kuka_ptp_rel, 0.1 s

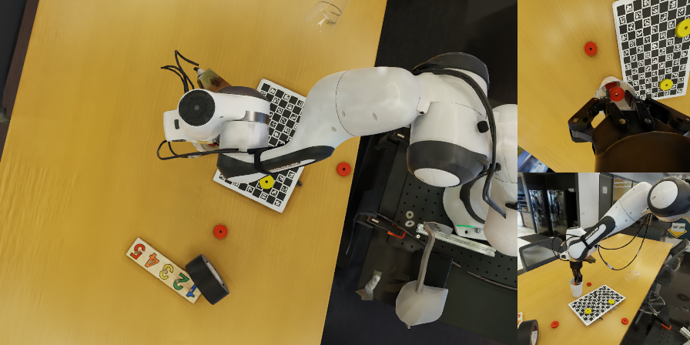R joints -13 38 22 -99 -18 134 -54, 662 78 98, -1 0 -100, -95 33 1, 36. Camera 488 219 1473, 3 -7 -100, -94 -35 0

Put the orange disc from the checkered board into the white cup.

PTP_REL {A1 0.09, A2 0.29, A3 -0.13, A4 0.05, A5 -0.09, A6 0.24, A7 0.05}
GRIP(24.8)
